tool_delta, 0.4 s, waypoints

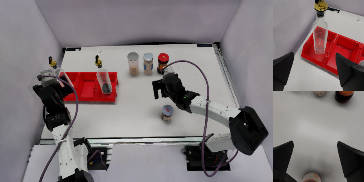R 112 815 522, -29 51 81, 94 -1 34, 86. L -412 692 465, -41 18 89, 91 0 41, 85. Camera 952, -3 85 52, 100 4 0

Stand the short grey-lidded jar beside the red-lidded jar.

R388508370534477476501 L500500500500500500501
